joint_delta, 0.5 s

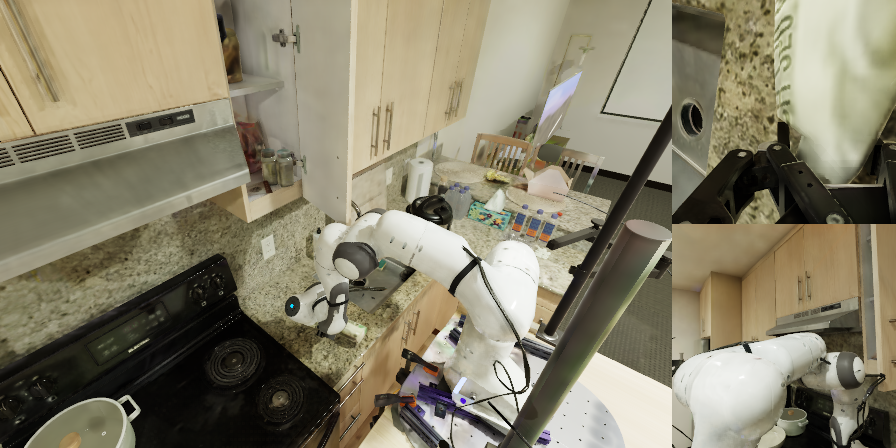R joints 9 78 -8 -87 -55 144 49, 543 -89 44, -3 -61 -79, -20 78 -59, 51. Camera -44 597 1150, 54 -63 -56, -76 -65 0

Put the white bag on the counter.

R507520499526476489505461
